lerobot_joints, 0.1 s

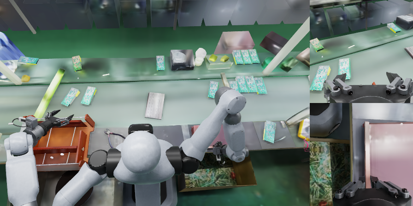R joints -98 -62 -44 132 11 20 43, 132 -471 31, 34 6 -94, 94 1 34, 12. L joints 164 -51 -146 -119 -81 35 48, 302 448 327, 76 -31 -57, -38 -93 0, 90. Camera -157 -35 1247, 48 -3 -88, -5 -100 1
{"right_j1.pos": -98.1, "right_j2.pos": -61.6, "right_j3.pos": -44.4, "right_j4.pos": 132.1, "right_j5.pos": 11.2, "right_j6.pos": 20.2, "right_j7.pos": 43.4, "right_grip.pos": 14, "left_j1.pos": 164.2, "left_j2.pos": -51.4, "left_j3.pos": -146.2, "left_j4.pos": -119.4, "left_j5.pos": -81.0, "left_j6.pos": 34.8, "left_j7.pos": 48.2, "left_grip.pos": 100}

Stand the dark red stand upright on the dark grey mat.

{"right_j1.pos": -98.0, "right_j2.pos": -61.9, "right_j3.pos": -44.7, "right_j4.pos": 132.2, "right_j5.pos": 11.0, "right_j6.pos": 20.5, "right_j7.pos": 43.6, "right_grip.pos": 57, "left_j1.pos": 164.2, "left_j2.pos": -50.5, "left_j3.pos": -146.3, "left_j4.pos": -120.2, "left_j5.pos": -80.6, "left_j6.pos": 34.0, "left_j7.pos": 47.8, "left_grip.pos": 100}
